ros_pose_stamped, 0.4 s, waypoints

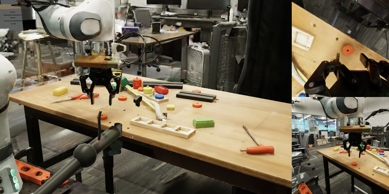R 393 -44 58, 0 0 -100, -49 87 0, 54. Camera -446 -809 437, 78 54 -30, 57 -82 0
pose: {position: {x: 0.3933, y: -0.0436, z: 0.0585}, orientation: {x: 0.251, y: -0.968, z: 0.000, w: 0.001}}
gripper: {position: 0.0545}

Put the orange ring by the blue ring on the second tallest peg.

pose: {position: {x: 0.3931, y: -0.0437, z: 0.0146}, orientation: {x: 0.251, y: -0.968, z: -0.001, w: 0.002}}
gripper: {position: 0.0541}
